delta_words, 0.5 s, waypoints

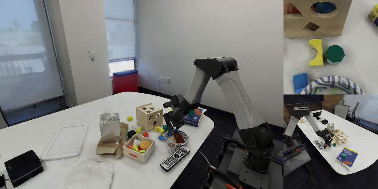R 184 536 776, -28 79 55, 88 -2 48, 57. Camera 602, -1 36 93, 100 2 0

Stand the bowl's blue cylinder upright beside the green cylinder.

R right 30 up 40 away 40 tipnear 6 cw 2 tipright 2 close 11
